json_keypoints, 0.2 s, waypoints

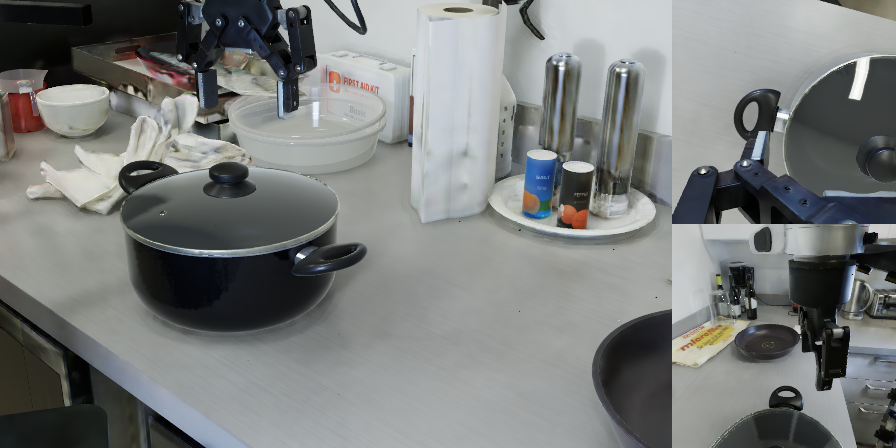R 351 327 250, -1 -7 -100, -70 71 -5, 88. Camera 220 -500 504, 24 88 -41, 97 -26 0
{"arm": {"points": [351.9, 335.4, 369.9, 388.9, 288.3, 252.7, 313.3, 365.2, 247.7]}}

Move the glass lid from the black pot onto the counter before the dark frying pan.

{"arm": {"points": [351.7, 373.7, 363.0, 394.7, 338.9, 243.6, 307.7, 402.9, 242.4]}}
